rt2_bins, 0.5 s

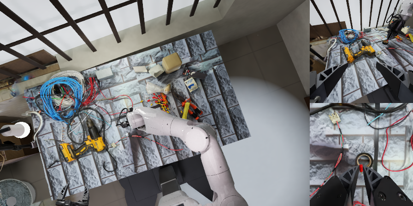R 451 50 51, -1 20 -98, 100 -3 -1, 9. L 252 419 189, 74 -29 -61, -38 -92 -2, 90. Camera 401 -48 1464, 8 -3 -100, -35 -94 0

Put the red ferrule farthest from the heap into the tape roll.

0 127 129 126 128 128 128 242 128 128 128 128 128 128 0
